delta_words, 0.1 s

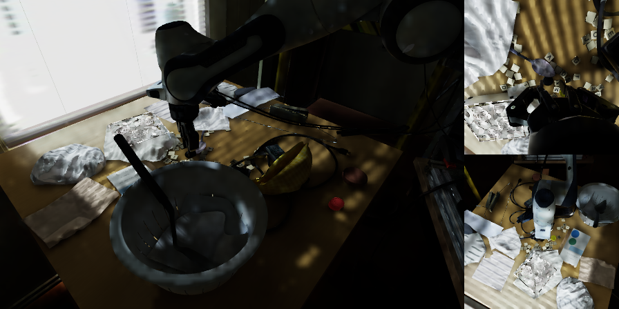R -117 506 638, 3 100 0, 44 -2 -90, 46. Camera 534, 1 64 77, 100 -2 0

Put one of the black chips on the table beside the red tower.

R left 5 down 10 away 3 tipaway 1 tipleft 1 close 1
